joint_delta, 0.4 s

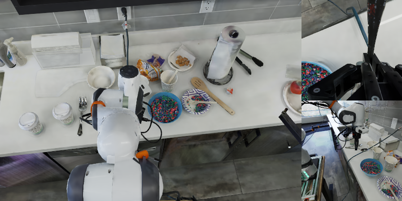R joints -6 -7 6 -142 3 133 13, 447 7 139, -6 3 -100, 28 96 1, 9. Camera -56 -68 1268, 46 -1 -89, 0 -100 1

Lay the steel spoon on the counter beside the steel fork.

R542508560475477584573491
